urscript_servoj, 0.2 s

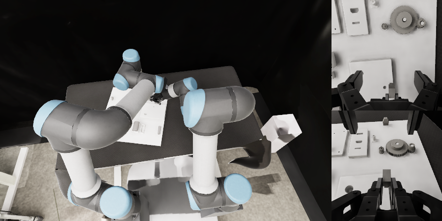R joints -179 -61 117 -166 -43 -63, 575 73 92, 22 73 -64, 95 -30 -1, 11. L joints -203 -70 98 -118 -91 -94, 592 147 138, -1 0 -100, 95 -31 -1, 72. Camera -118 43 1085, 51 -3 -86, -10 -99 -2
servoj([-3.1255, -1.0597, 2.0375, -2.8996, -0.7541, -1.0975]) # right
rq_move(221) # right
servoj([-3.5344, -1.2277, 1.7175, -2.0525, -1.5799, -1.6493]) # left
rq_move(38) # left

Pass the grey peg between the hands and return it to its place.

servoj([-3.1704, -1.0702, 2.0369, -2.8270, -0.7394, -1.1867]) # right
rq_move(255) # right
servoj([-3.5344, -1.2277, 1.7180, -2.0533, -1.5792, -1.6493]) # left
